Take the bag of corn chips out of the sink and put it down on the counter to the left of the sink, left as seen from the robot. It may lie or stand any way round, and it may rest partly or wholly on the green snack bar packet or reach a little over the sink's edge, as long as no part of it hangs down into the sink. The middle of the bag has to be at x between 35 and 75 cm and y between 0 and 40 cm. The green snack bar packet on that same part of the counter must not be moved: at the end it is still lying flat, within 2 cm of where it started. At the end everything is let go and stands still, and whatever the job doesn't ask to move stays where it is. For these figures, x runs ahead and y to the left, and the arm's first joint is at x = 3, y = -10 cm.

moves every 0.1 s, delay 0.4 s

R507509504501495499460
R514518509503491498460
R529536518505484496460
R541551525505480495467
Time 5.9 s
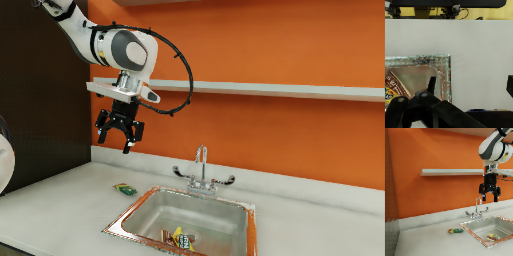C509 R442545387475596487407479529087e422439289

R549564529506476494478
R553570531506474494488
R552574532506472494500
R551574533506471493500
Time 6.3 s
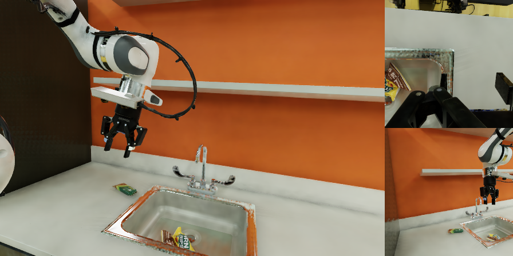C509 R446549390478597488404481521058e424439293

R549576532506471493500
R546578531506471493500
R542581528506473493500
R539584526506475494500
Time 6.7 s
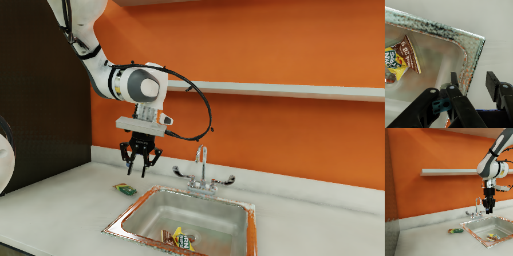C509 R460569397486599491401486496040e429440310

R532582523505479495500
R526580521505482497500
R518565518504488498500
R513551516503493499500
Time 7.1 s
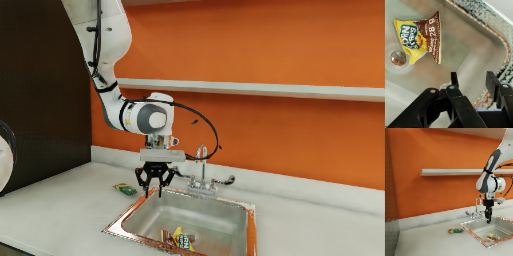C509 R472592404496600495405494469040e435447331

R508530513502496500500
R505513512502498500500
R503503510
R502498508
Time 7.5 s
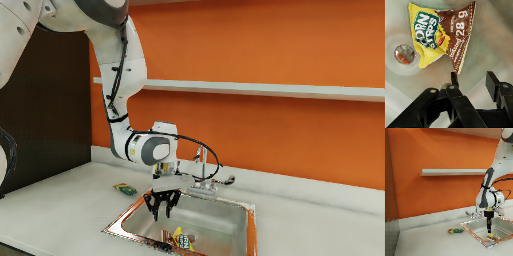C509 R479614408500600498411499454040e442458347

R501498506
R501498504
R501499503
hold
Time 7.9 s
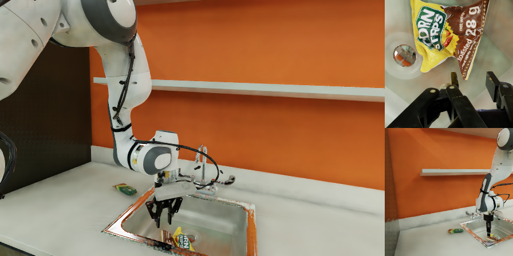C509 R480620409501600498412500452040e445463352

hold
hold
hold
hold
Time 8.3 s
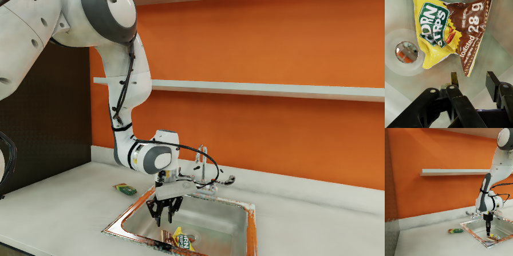C509 R480620411500600499412500452040e445463352

R499506501
R499513501500499501500
R500520501
R501525501
R502528501
R502529502
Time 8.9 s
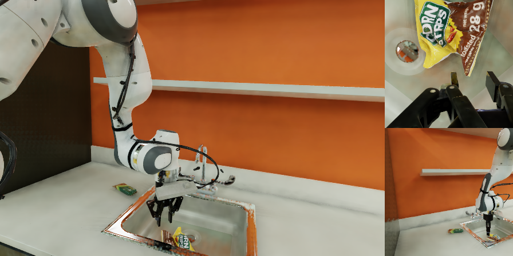C509 R480620411500600500413500452040e445464352

R501528503
R501527503
R501519503
R502512502
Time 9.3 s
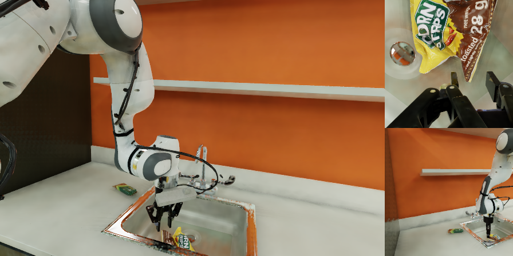C509 R480626410499600500413499451040e447467354

R502506502500499500460
R501502502500499500460
R501501502500499500462
R500501501500500500472
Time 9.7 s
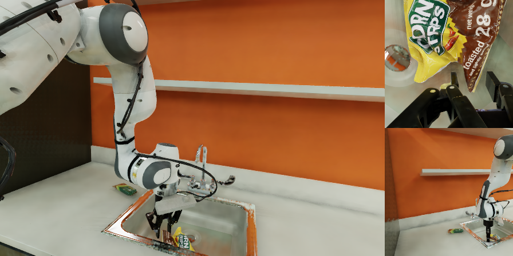C509 R480632411499600500413499451040e449472358

R500502500500500500482
R500502500500500500485
R500502500500500500485
R500501500500500500485
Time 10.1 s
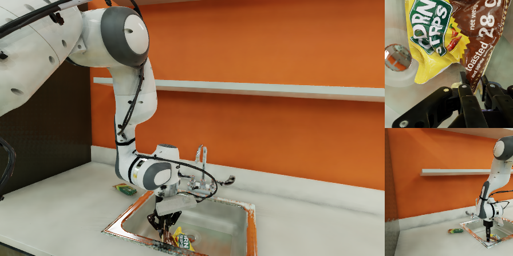C509 R480633411499600500413499450016e450473358

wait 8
R501490499
R501480499
R500456499
R499433498
R491412496
R482398491
R461400489
R444408488497501500490
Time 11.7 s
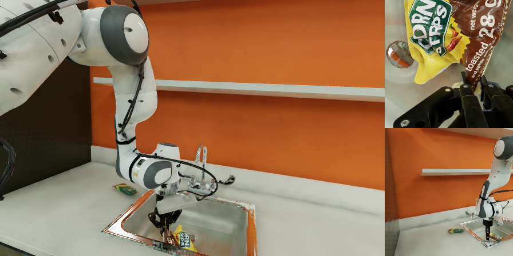C509 R481630413500600501413501450015e449471356

R424430488497502500490
R413449489497502500490
R408469489497503500490
R408482491497503500490
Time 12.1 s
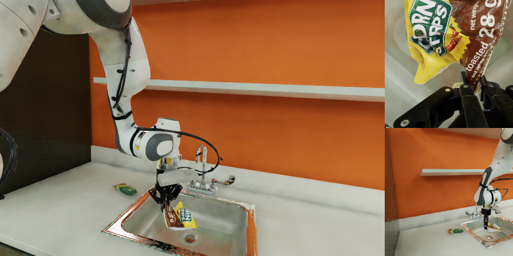C509 R478606417500600503414501449015e442457345

R409489492497503499490
R412491494497503499490
R413492496498503499490
R415491498498503499490
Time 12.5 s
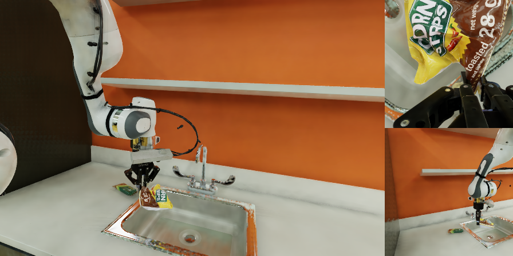C509 R454593419499600503414500448015e431448335

R419499499498503498490
R423507501498503498490
R445520501498503498490
R465531502498503498490
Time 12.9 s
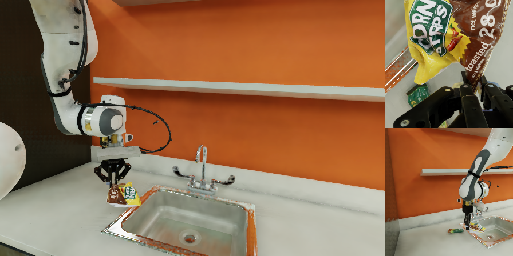C509 R425593420498600501414499448015e424448335

R486532503499503498490
R497530503500503498490
R501518503500502498490
R501508503500502498490
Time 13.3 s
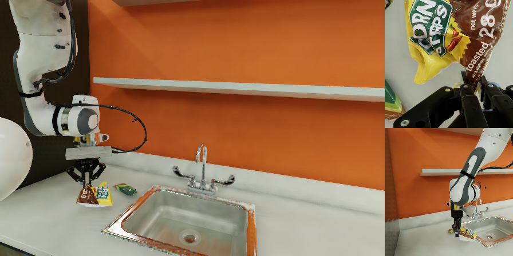C509 R402595420498600500414498448015e418449337

R502500503500502498490
R502497502500502498490
R502497500500502498490
R502497500500502498490
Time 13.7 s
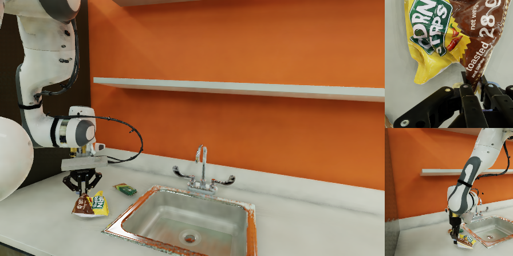C509 R400604420498600500414498449015e417453344

R502497499
R501497499
R500498498
R500498498
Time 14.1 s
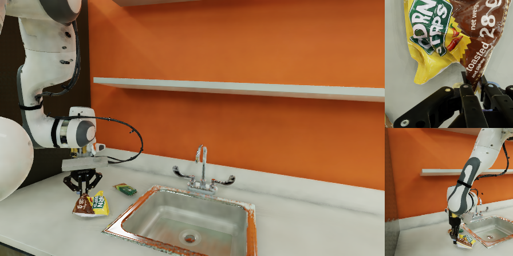C509 R400604421498600500414498449014e417454345

R500498498
R501498498
R501498498
R501498498
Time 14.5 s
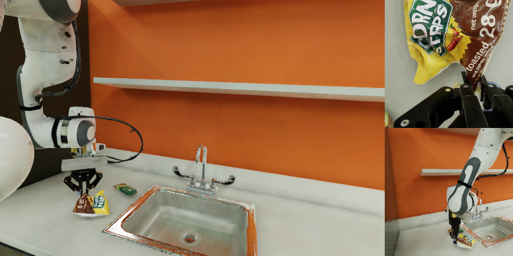C509 R400604421499600500413499450014e416454345

R500498498500500500526
R500498498500500500526
R500498498500500500526
R500498498499500500517
R500499497499500500507
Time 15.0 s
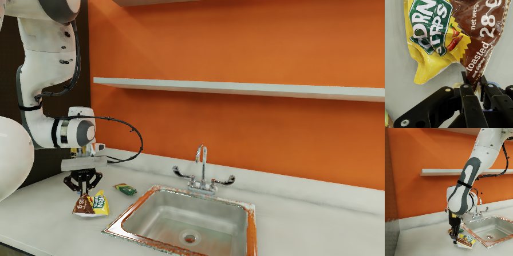C509 R400604421499600500413500450014e416454344

R500500498
hold
hold
hold
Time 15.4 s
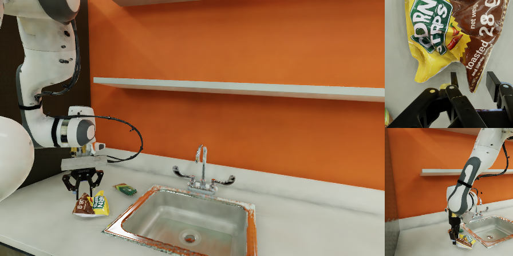C509 R400604421499600500413500450041e416453344

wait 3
R500492500
R500484500
R500468500500500500540
R500455500501500500540
R499445500501500500540
R499440498501500500533
R499448497500500501524
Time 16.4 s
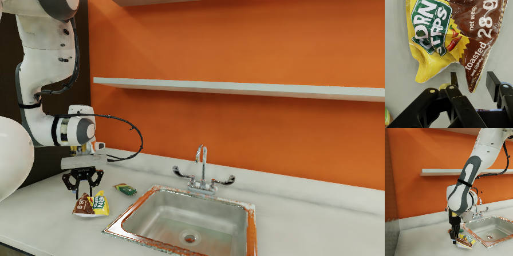C509 R400602421500600499413499450042e417452342

R499457496500500501514
R498474496
R498488497
R498498498
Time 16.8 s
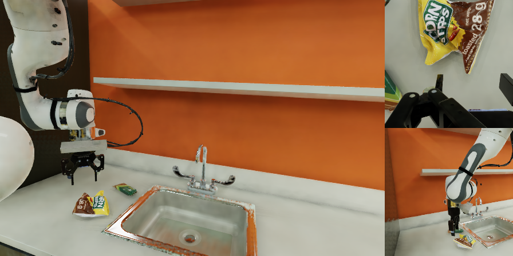C509 R400587422501600500413501450077e417447333

R498502499
R498502500
R498501501
R499501502
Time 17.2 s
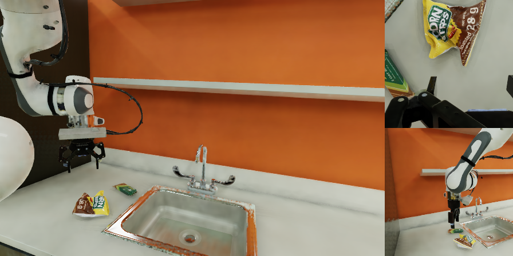C509 R401578421501600500413501450087e418444326

R500501503
R501501503
R501501503
R500501503
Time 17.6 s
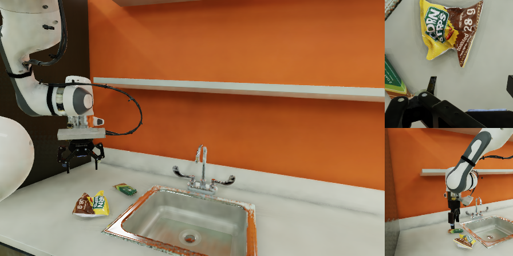C509 R400579420500600500413500451087e418444326

R499501502
R499501502
R499501502
R499501502
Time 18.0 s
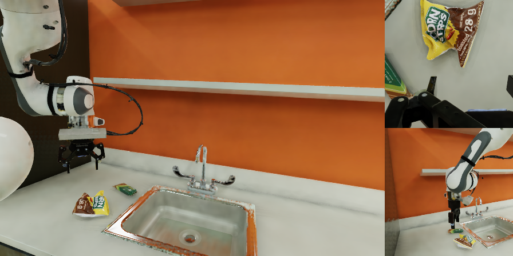C509 R400579420500600500413500450087e418444326

R499501502
R499501502
R500501503
R500501503
R500500502
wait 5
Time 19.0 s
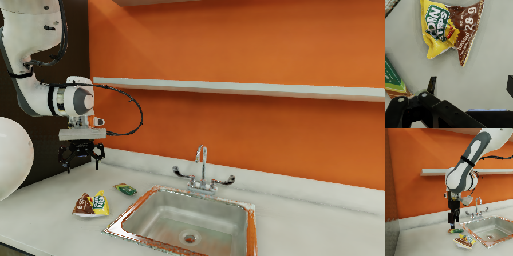C509 R400579421500600500413500450087e418444327

hold
hold
hold
hold
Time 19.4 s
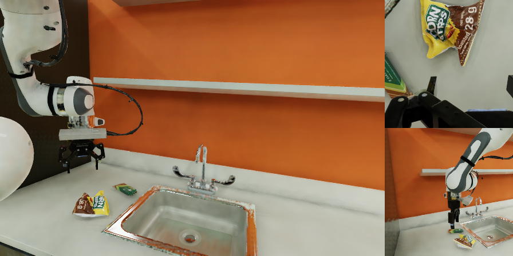C509 R400579421500600500413500450087e418444327

done
